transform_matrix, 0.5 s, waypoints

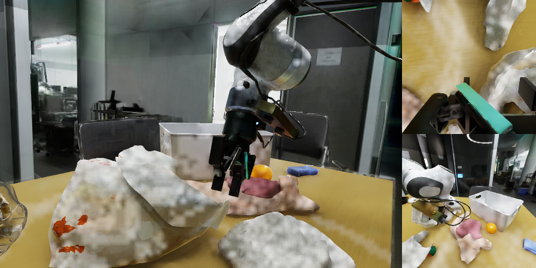R 414 56 97, -11 41 -90, -2 91 42, 63. Camera 84 489 294, 68 -72 -15, -72 -69 5
matrix: -0.994 -0.023 -0.108 0.414 -0.066 0.908 0.415 0.056 0.088 0.419 -0.904 0.097; gripper: 0.063

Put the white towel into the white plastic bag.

matrix: -0.974 0.218 -0.061 0.334 0.137 0.783 0.607 0.068 0.180 0.583 -0.792 0.072; gripper: 0.066
